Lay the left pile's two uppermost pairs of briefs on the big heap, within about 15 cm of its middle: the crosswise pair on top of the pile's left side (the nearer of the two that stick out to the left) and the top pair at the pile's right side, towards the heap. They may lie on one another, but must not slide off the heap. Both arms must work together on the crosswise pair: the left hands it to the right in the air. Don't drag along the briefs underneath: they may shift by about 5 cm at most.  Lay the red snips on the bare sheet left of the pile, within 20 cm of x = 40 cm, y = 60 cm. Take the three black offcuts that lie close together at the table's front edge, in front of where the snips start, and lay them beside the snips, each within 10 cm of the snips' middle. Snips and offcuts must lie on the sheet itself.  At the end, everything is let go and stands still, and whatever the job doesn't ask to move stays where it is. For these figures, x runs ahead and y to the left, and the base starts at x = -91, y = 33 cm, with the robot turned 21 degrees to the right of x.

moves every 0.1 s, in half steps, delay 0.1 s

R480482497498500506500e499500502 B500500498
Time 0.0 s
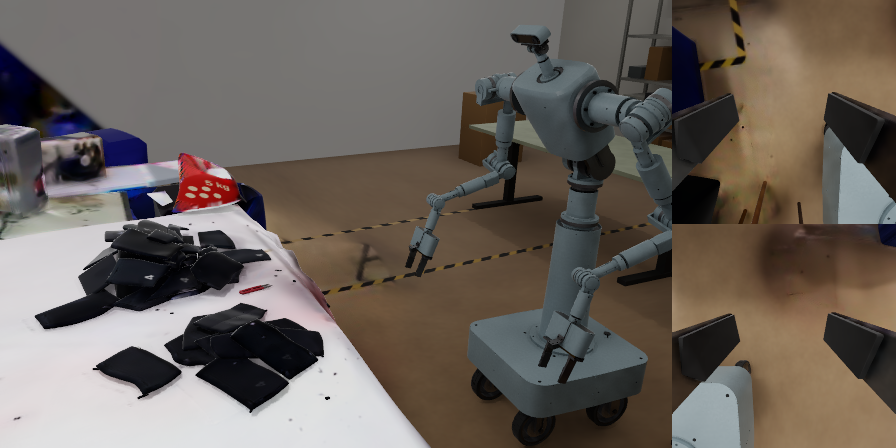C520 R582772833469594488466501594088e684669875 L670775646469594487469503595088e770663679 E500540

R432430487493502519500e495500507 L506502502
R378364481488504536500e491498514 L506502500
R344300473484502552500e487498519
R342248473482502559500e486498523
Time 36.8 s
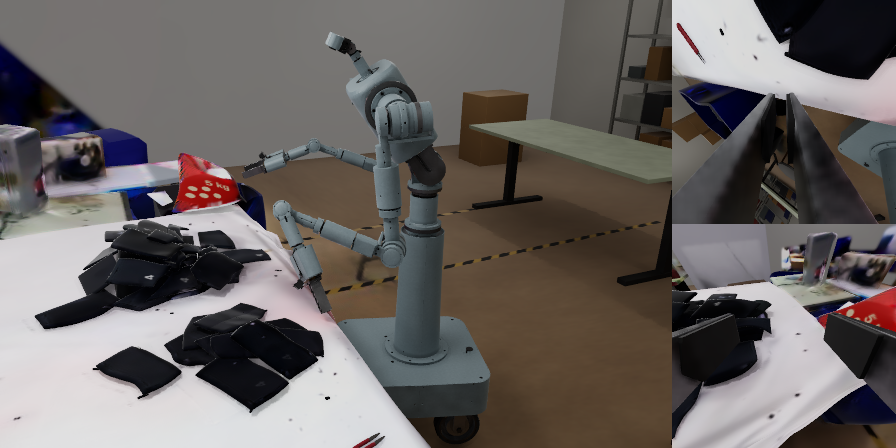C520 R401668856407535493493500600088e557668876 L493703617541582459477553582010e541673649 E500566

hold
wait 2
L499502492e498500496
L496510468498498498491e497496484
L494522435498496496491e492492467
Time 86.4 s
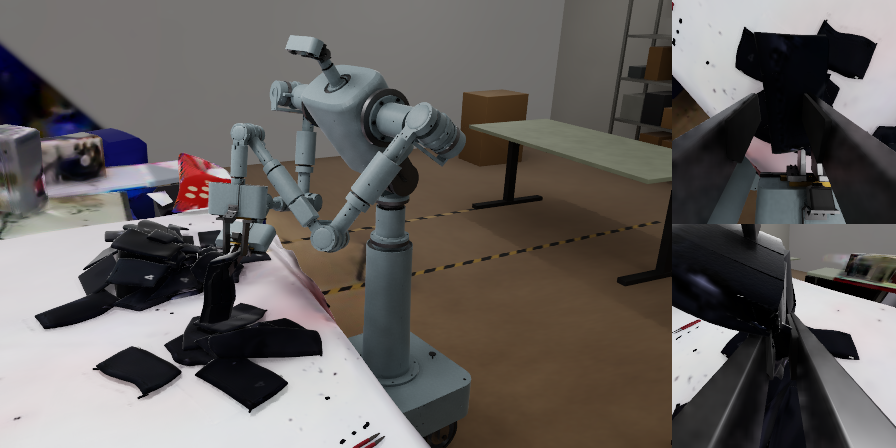C520 R424673616474535410404500528009e477671765 L433656609493597477404500526044e493641601 E500566

hold
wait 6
R480506513502502497492e491502506
R428520554505510489492e472508525
R366528605506520480492e453514549
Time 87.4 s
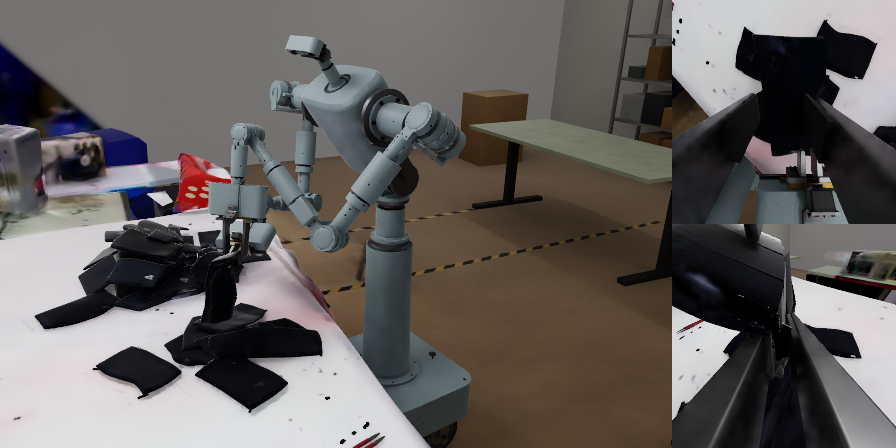C520 R422674619474537411404503529009e475671767 L433656609493597477404500526044e493641601 E500566

R318522655509526475492e433516569
R295502695507530474492e416512585
R298468721504532479492e410504599
R317434732503530483492e405494606
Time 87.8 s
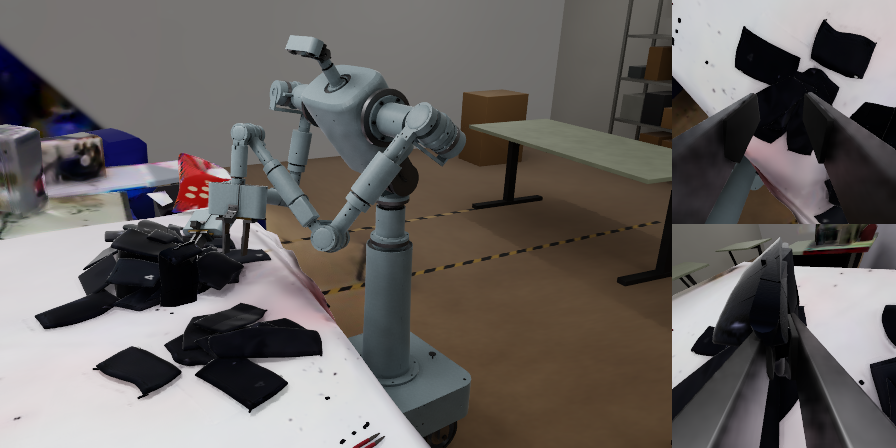C520 R384676654466547419414519548009e461674782 L433656609493597477404499527044e493641601 E500566

R350408725500526488492e406482604
R388394701500522496492e418474597
R427398666503516499492e429472583
R456414623503512502492e445474562
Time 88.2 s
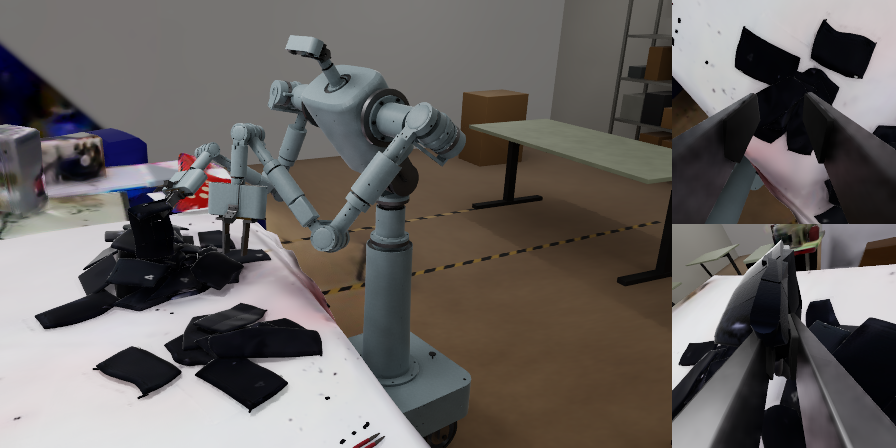C520 R355657700456551426426526562009e443671803 L433656609493597477404499527044e493641601 E500566

R477448571502506501492e468482536
R491480525e488492516
R497496505
hold
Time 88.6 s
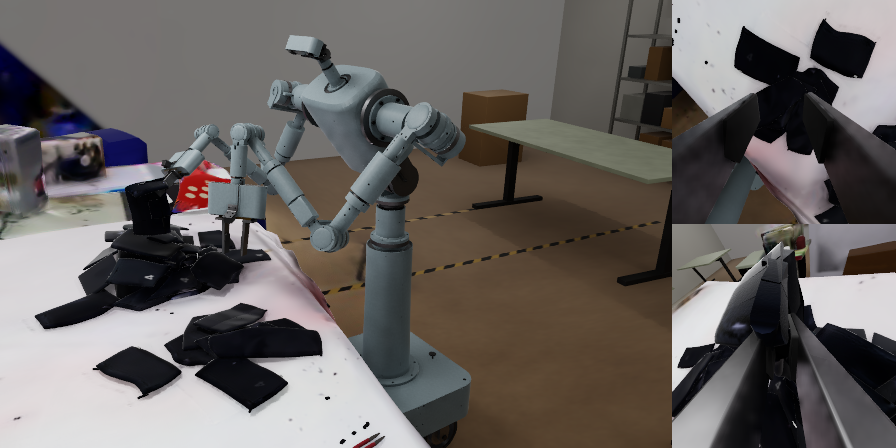C520 R351647713453552429429525565009e436667811 L433656609493597477404499527044e493641601 E500566

hold
hold
hold
R488504509500502500492e502502497
R454518533497506493492e503504483
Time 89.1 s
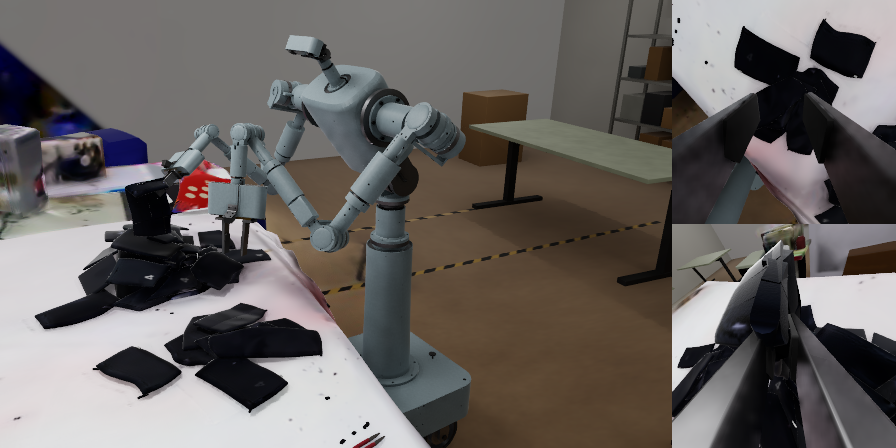C520 R350648714453552429429525565009e436668809 L433656609493597477404499527044e493641601 E500566

R419536562492510486492e504508467
R398554588488514481492e505508458
R403572600482514477492e505508451
R420586601475512475492e507508448
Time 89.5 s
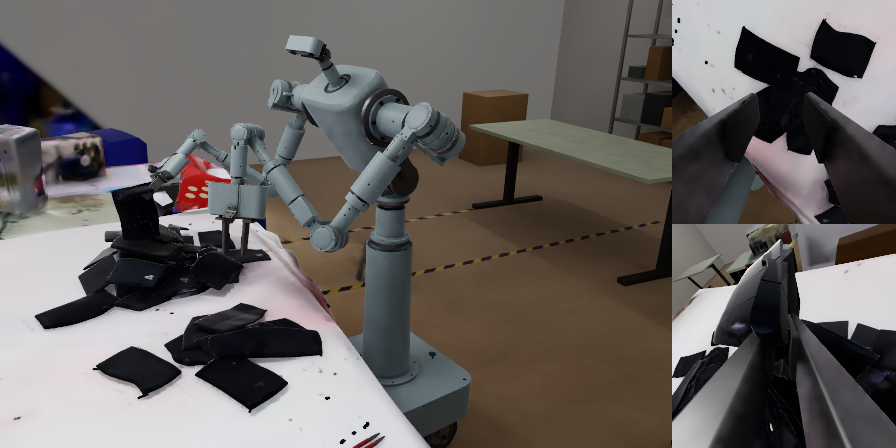C520 R333657729453553429437536569009e437669804 L433656609493597477404499527044e493641601 E500566

R443592592472510478492e507506450
R466588573473508483492e508504458
R484570549477506488492e506502468
R493542526484504492492e503502480
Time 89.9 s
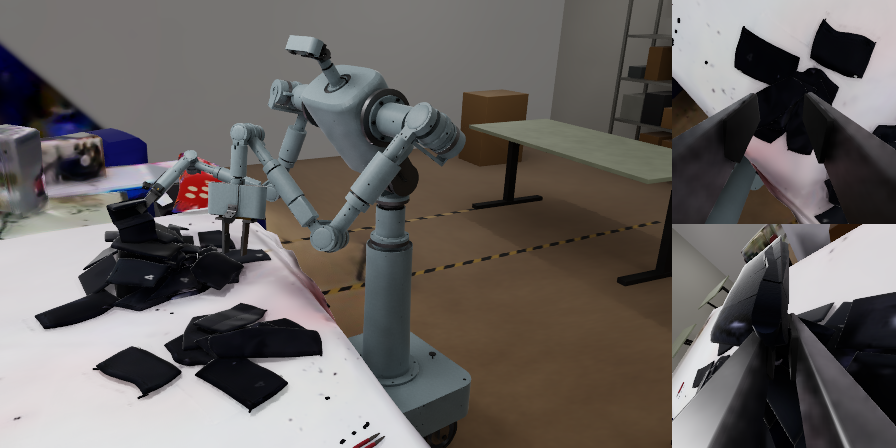C520 R322678748456544422449559562009e438670795 L433656609493597477404499527044e493641601 E500566

R496516510493502496492e500500493
R499504502
hold
hold
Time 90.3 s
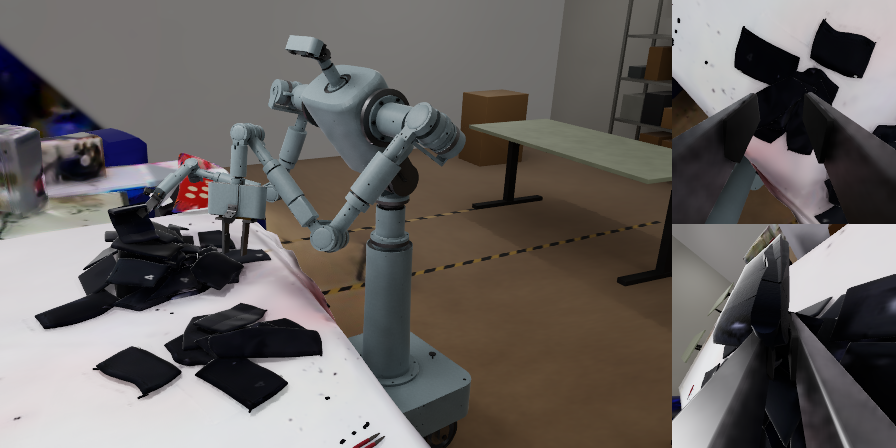C520 R321680750456543421450562561009e438670793 L433656609493597477404499527044e493641601 E500566

hold
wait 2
R497506505
R491510511
R490512513
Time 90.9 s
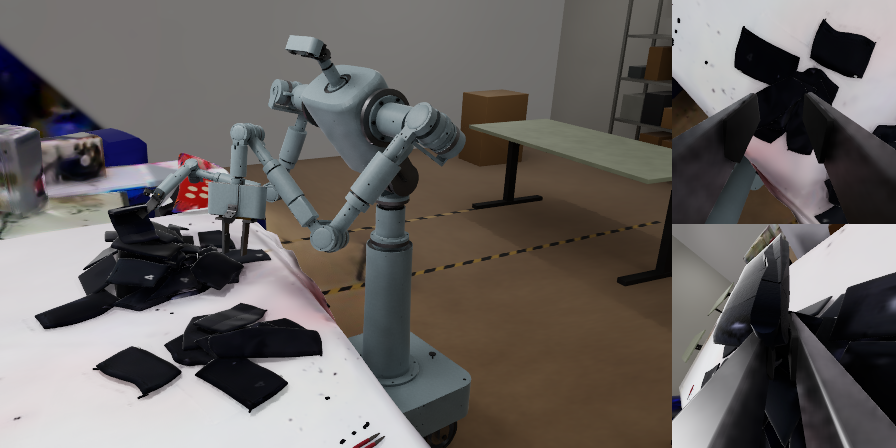C520 R321681750456542421450562561009e438670793 L433656609493597477404499527044e493641601 E500566

R490512513
R493506507500500500540
R499500502500500500540
R500500500500500500540
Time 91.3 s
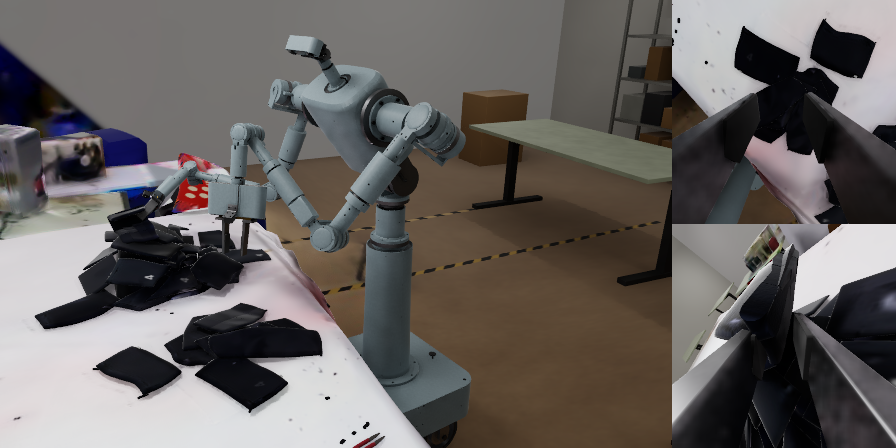C520 R320683751456542421450562560033e437670793 L433656609493597477404499527044e493641601 E500566

R500500500500500500520
R500500500500500500505
hold
hold
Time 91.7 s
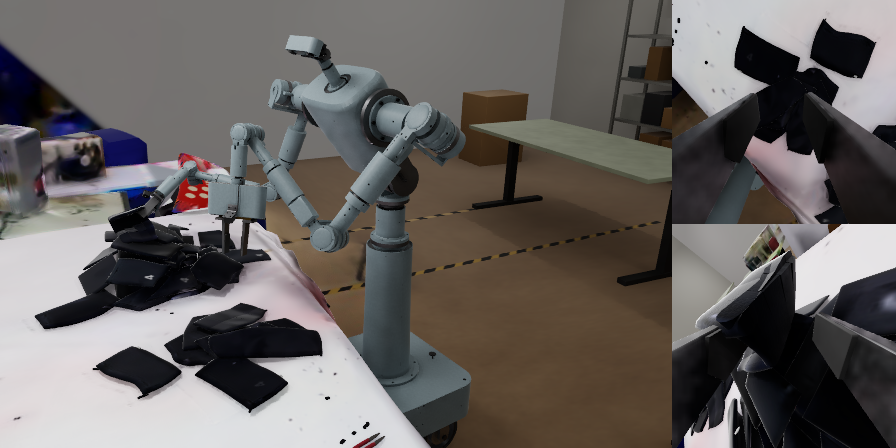C520 R320683751456542421450562560064e437670793 L433656609493597477404499527044e493641601 E500566

hold
R503492507
R508484514
R509482515
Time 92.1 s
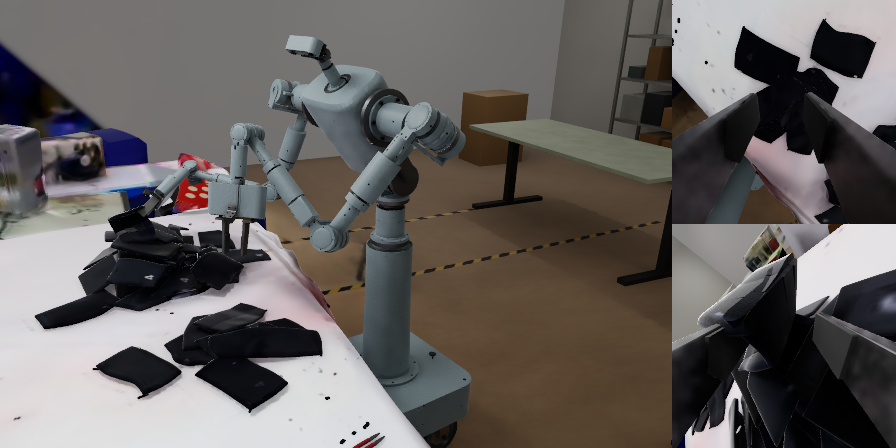C520 R320681752456542420450562560064e437669794 L433656609493597477404499527044e493641601 E500566

R508482514
R507482516
R508482517
R509484515
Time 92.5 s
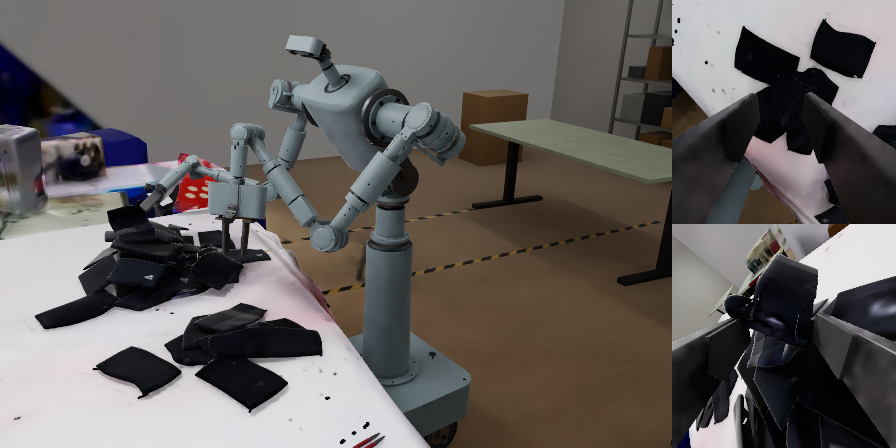C520 R322677755456542420450562560064e437669796 L433656609493597477404499527044e493641601 E500566

R509484515
R508482517
R508482517
R504490509
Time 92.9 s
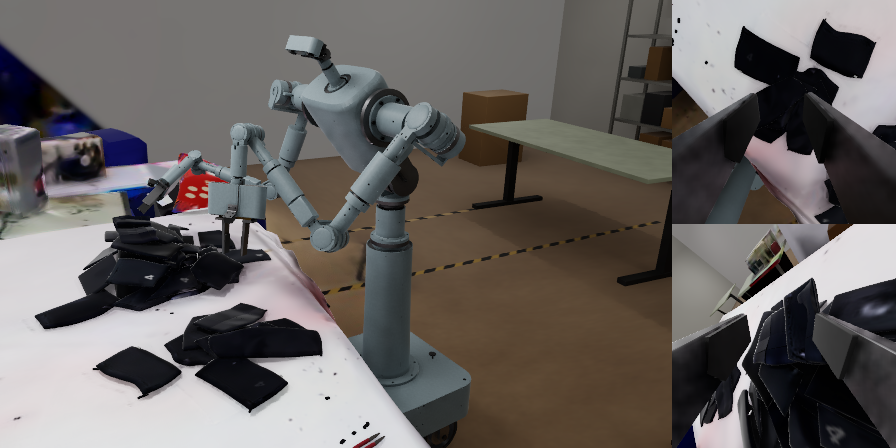C520 R324673758456542420450562560064e438669798 L433656609493597477404499527044e493641601 E500566

hold
hold
hold
hold
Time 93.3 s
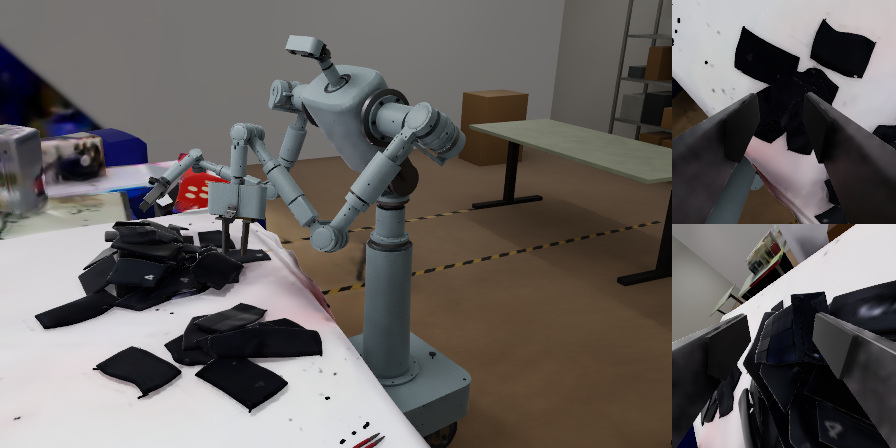C520 R324672759456542420450562560064e438669798 L433656609493597477404499527044e493641601 E500566

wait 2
R510500480507492504500e500500496
R538500432525474516500e498502487
R572500380544454527500e497504475
R601500353557438538500e495504466
R616496353562430548500e494502464
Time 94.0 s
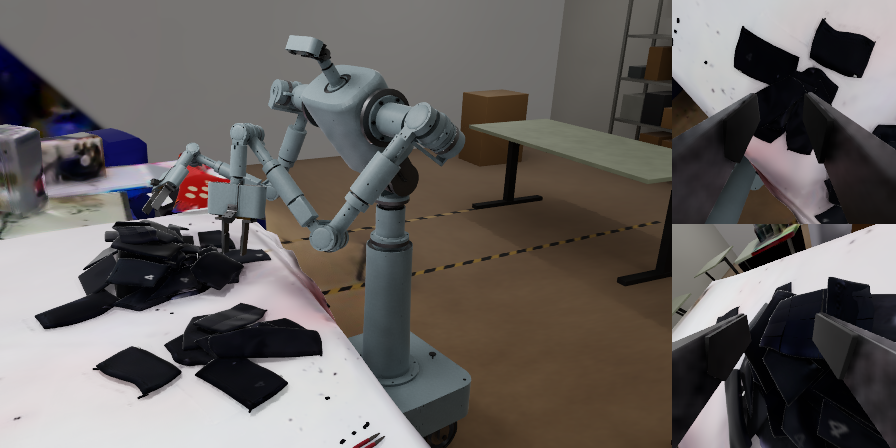C520 R335673743468556424427537558064e437669796 L432656610493597477404499527044e492641601 E500566

R619490372560430551500e493502465
R609486400552438546500e491502469
R584484432538452538500e494500475
R552488462523470524500e497500486
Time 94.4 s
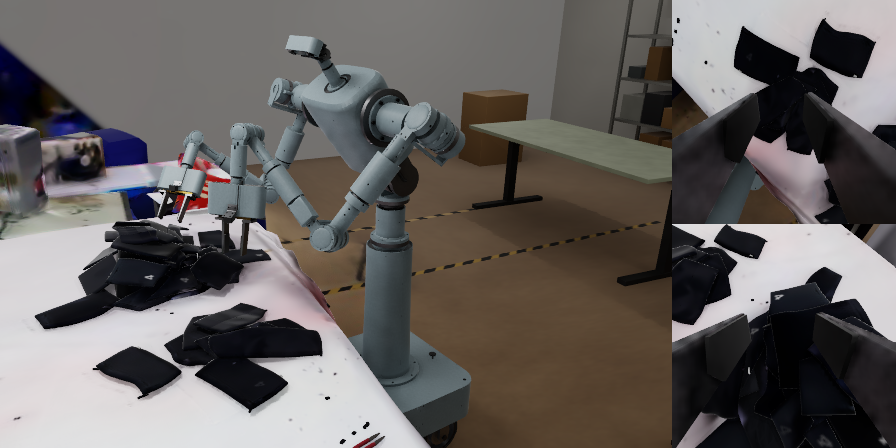C520 R360672719479578440403488519064e436670790 L433656609493597477404499527044e492641601 E500566

R518494486508490510500e499500494
R502498497
hold
hold
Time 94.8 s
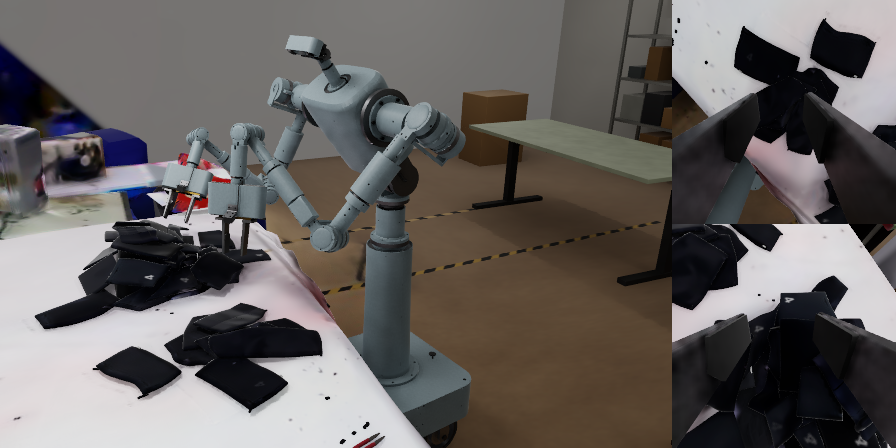C520 R364670715478580444402480509064e436670787 L433656609493597477404499527044e493641601 E500566

hold
R509514489503496499500e504502493
R533548462510486495500e515504476
R569590427520474491500e527506453
R604620400528462489500e542508436
R639632389534452491500e549504425
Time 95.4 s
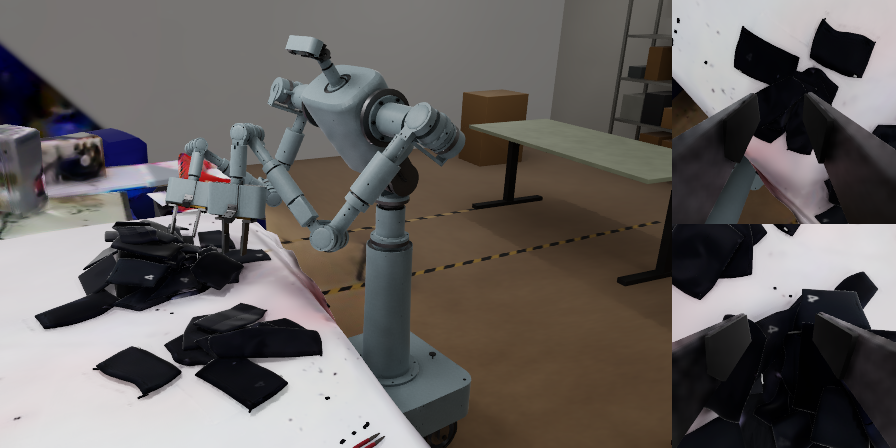C520 R375685705489587451402484493064e440671781 L432656609493597477404499527044e492641601 E500566

R664630390538442495500e557502420
R676618397539436501500e560496417
R670596415537434509500e560492422
R653572435534436514500e555488433
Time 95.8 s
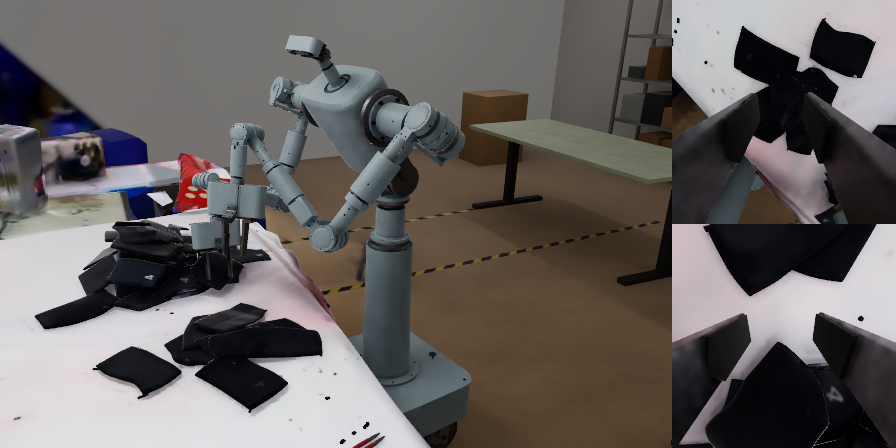C520 R409712683506598479415494448064e452671764 L432656609493597477404499527044e492641601 E500566

R624550452529446513500e546486441
R587530467520458513500e535488456
R549514481511474509500e522492476
R520502491503490502500e508496491
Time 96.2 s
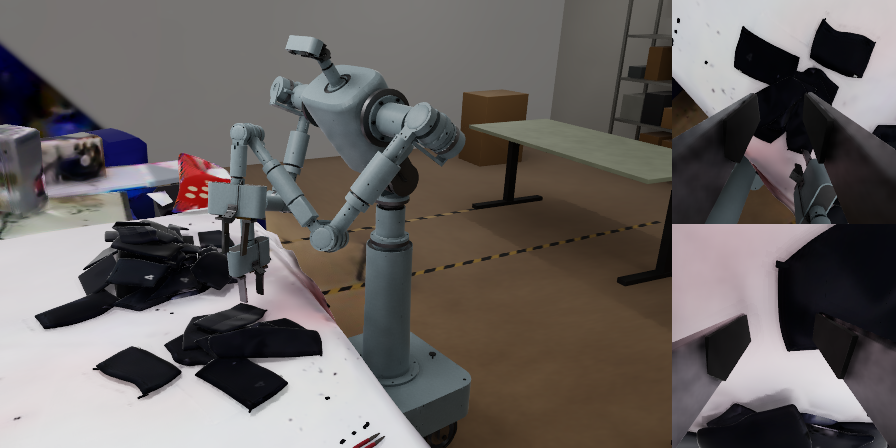C520 R434723674500600500442500419064e461668753 L433656609493597477404499527044e492641601 E500566

R504500498
hold
hold
hold
R501510498500498500480
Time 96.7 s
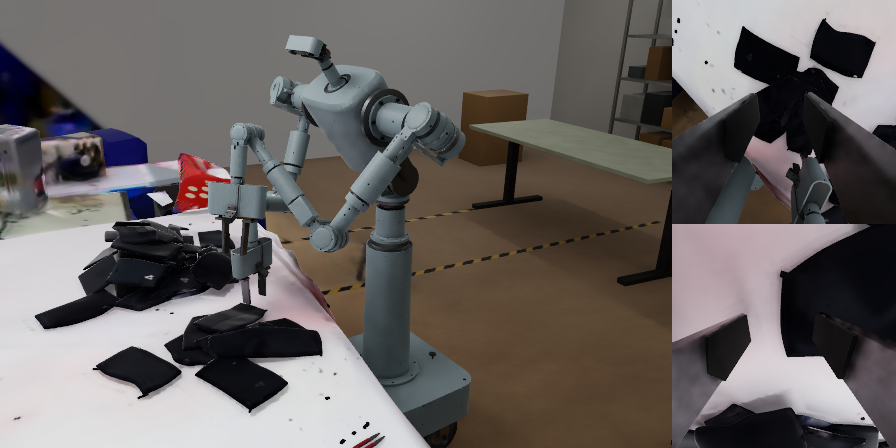C520 R434723674500600501443500418064e462668752 L433656609493597477404499527044e493641601 E500566

R502520497500496500480
R503522499500494500494
R503520499
R503516499500498500500
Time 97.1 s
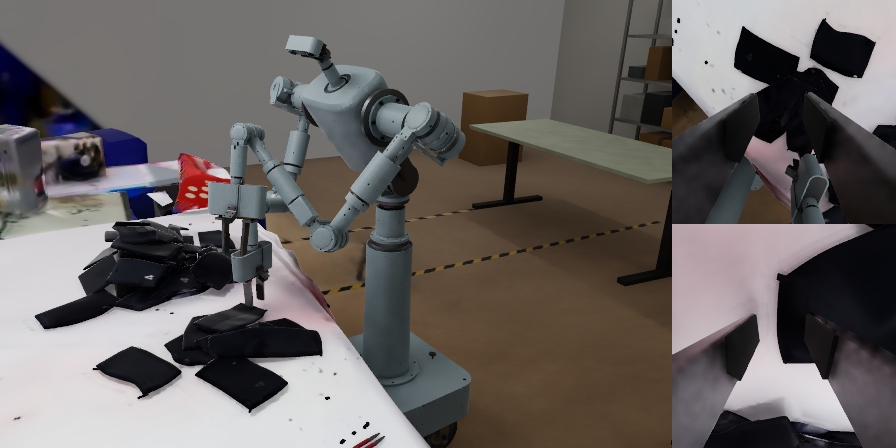C520 R434726672500600500445499416046e461668753 L433656609493597477404499527044e493641601 E500566

R503512499e484502507
R502512501e482502506
R497512501
R500510500
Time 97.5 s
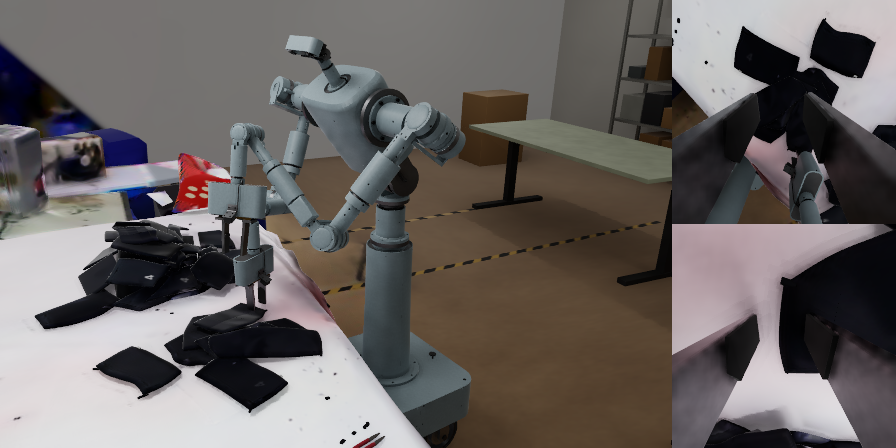C520 R436729672500600500446500416046e460669754 L433656609493597477404499527044e493641601 E500566

R500510500
R500506500500500500460
R499502502500500500460
R501502503502500501473
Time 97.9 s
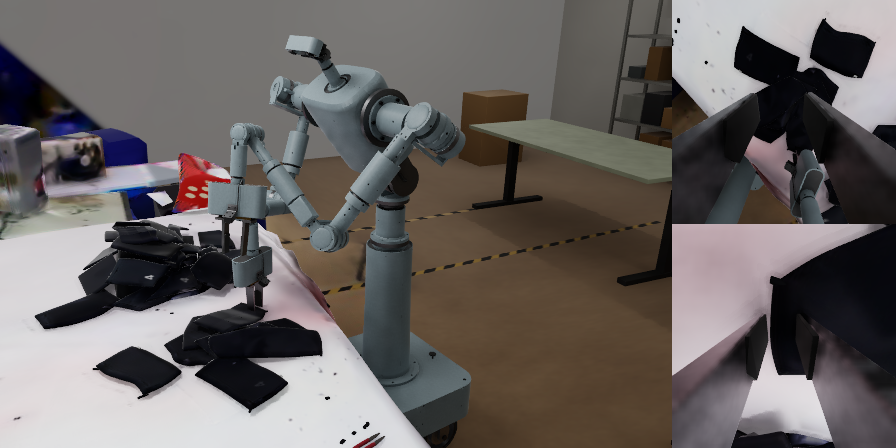C520 R435729671500600499446499416010e460669754 L433656609493597477404499527044e492641601 E500566

R499504506502498501491
R500502504500500500492
R500500500500500500492
R500490500
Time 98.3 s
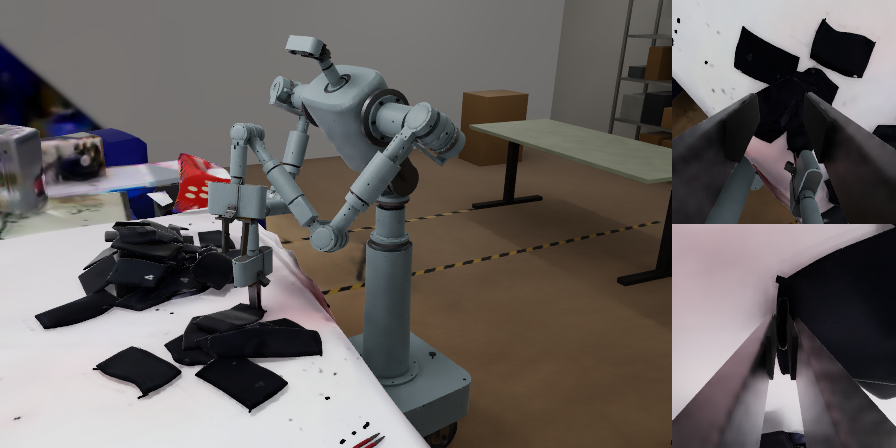C520 R435729671499600499446499416009e460669754 L433656609493597477404499527044e492641601 E500566

R498480499
R499476497
R499474497
R498474496
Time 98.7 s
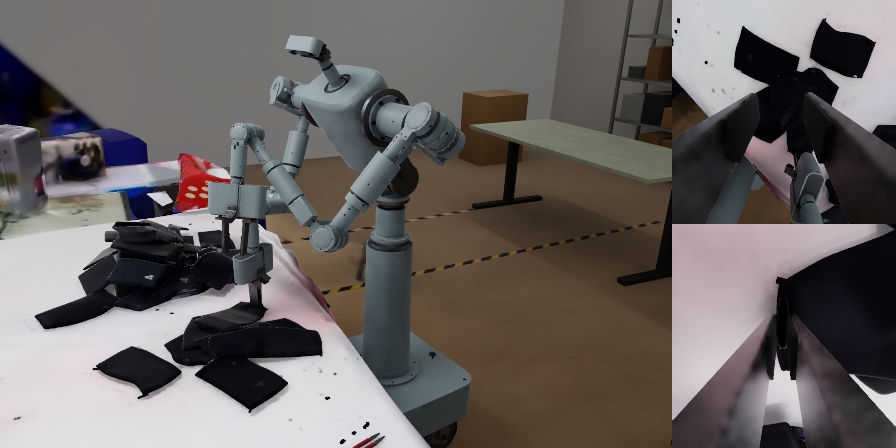C520 R435727673500600501446500416009e459669753 L433656609493597477404499527044e492641601 E500566

R498476496
R499486497e488498497
R501496498e488500500
hold
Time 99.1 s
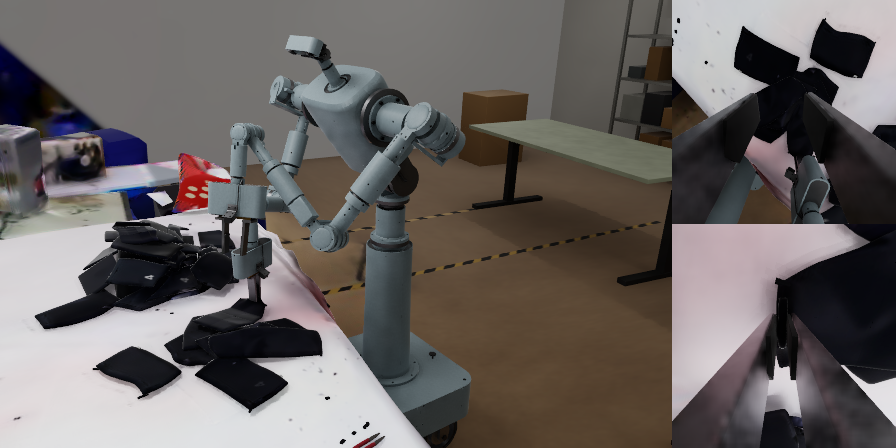C520 R435722672500600500446500416009e458668752 L433656609493597477404499527044e492641601 E500566

hold
hold
R473470483494508506492e495496490
R407390449478528517492e482484468
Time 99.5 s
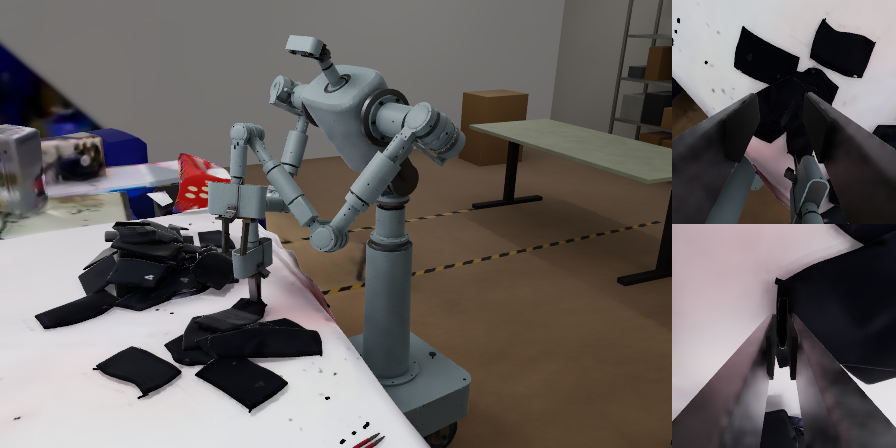C520 R434721671499600500446499416009e457667751 L433656609493597477404499527044e492641601 E500566

R338296430456550529492e469470443
R307236447446564535492e465460431
R316228490443570531492e464454428
R356270524449562522492e470458442
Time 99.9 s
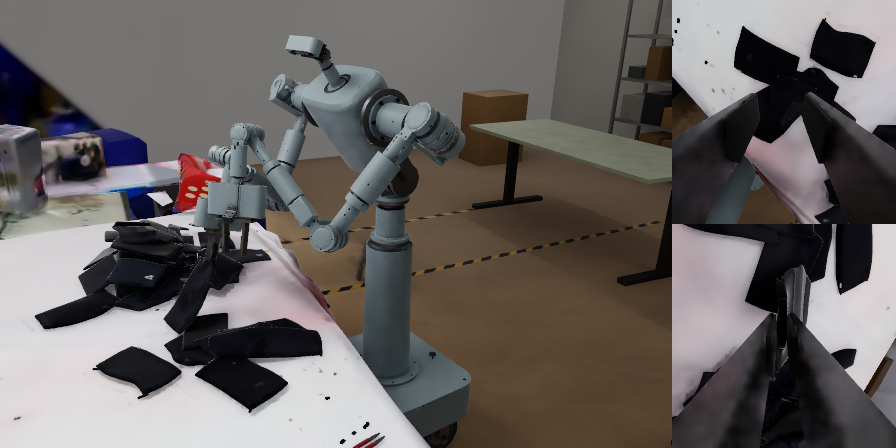C520 R394669662467590471420458458009e450661740 L433656609493597477404499527044e492641601 E500566

R417356531467538512492e480472464
R470444514488514504492e492490486
R494490501
hold
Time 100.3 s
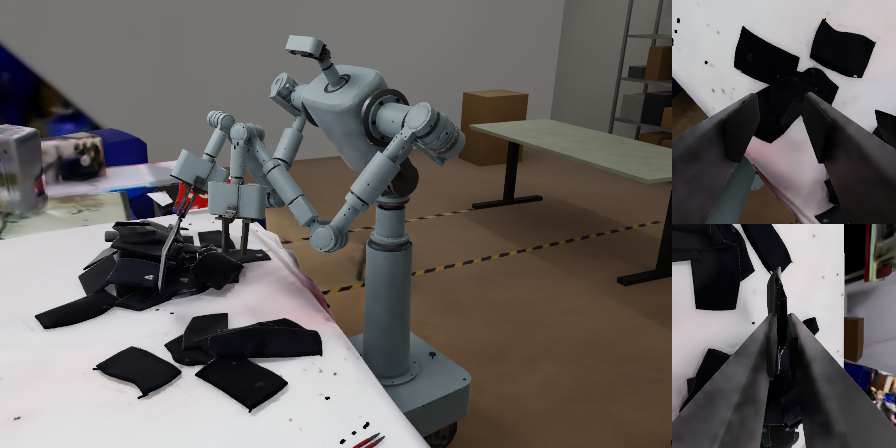C520 R383651666457583465417448480009e447656733 L433656609493597477404499527044e492641601 E500566

hold
hold
hold
R492504509e497504508
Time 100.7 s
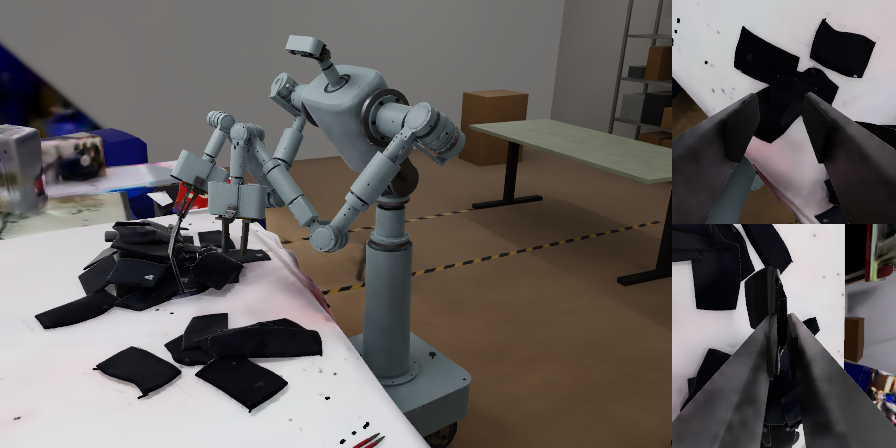C520 R383651666457583465417449480009e446657734 L433656609493597477404499527044e493641601 E500566

R470516533499496497492e484512526
R442526567499492497492e467522545
R416528605498492499492e455528569
R399522635498490503492e445530588
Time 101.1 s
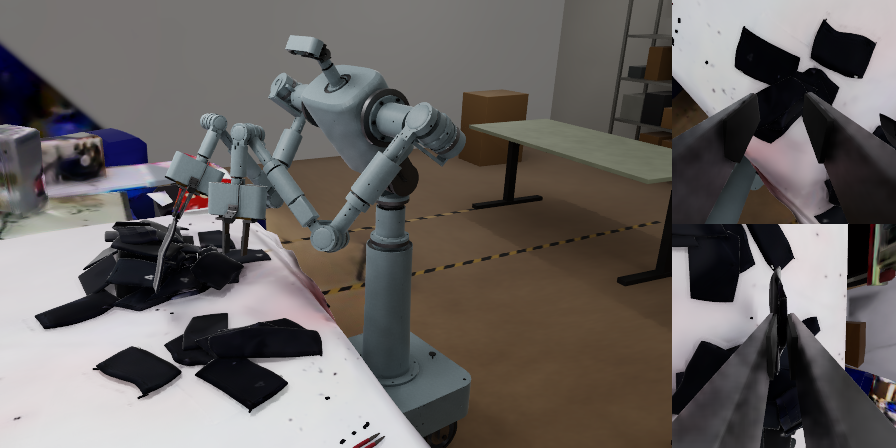C520 R375654674460584462417449475009e442659740 L433656609493597477404499527044e493642601 E500566

R390508660498490511492e440528604
R391488677498490518492e441522614
R400466685500490523492e442514619
R416448683504490528492e446504620
